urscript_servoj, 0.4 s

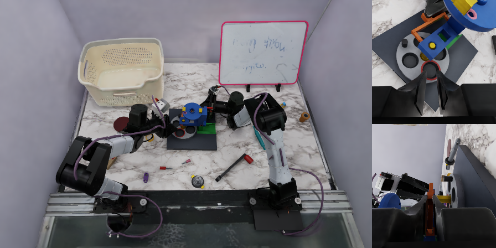R joints 19 141 66 78 -63 90, 389 2 78, 16 99 2, 4 1 -100, 10. L joints -21 84 28 28 34 -5, 300 96 89, 49 -78 -39, -71 -62 34, 20. Camera -168 55 940, 49 -1 -87, -1 -100 1
servoj([0.3403, 2.4536, 1.1474, 1.3616, -1.1020, 1.5786]) # right
rq_move(228) # right
servoj([-0.3688, 1.4623, 0.4921, 0.4898, 0.5992, -0.0890]) # left
rq_move(200) # left

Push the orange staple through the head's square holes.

servoj([0.3560, 2.4621, 1.2105, 1.2790, -1.2254, 1.5435]) # right
rq_move(255) # right
rq_move(201) # left
